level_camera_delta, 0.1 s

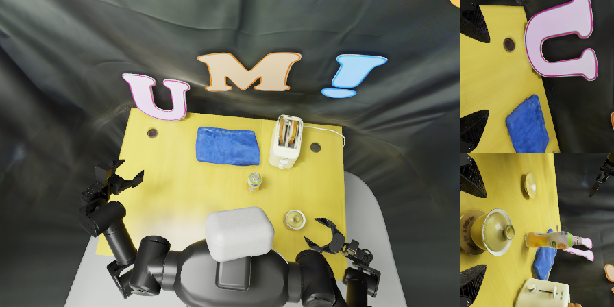R 365 1304 110, -80 26 55, 57 0 82, 92. L -399 1134 355, 38 56 73, 88 1 -47, 92. Camera 1384, 1 94 34, 100 -1 0

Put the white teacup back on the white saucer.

R493510506
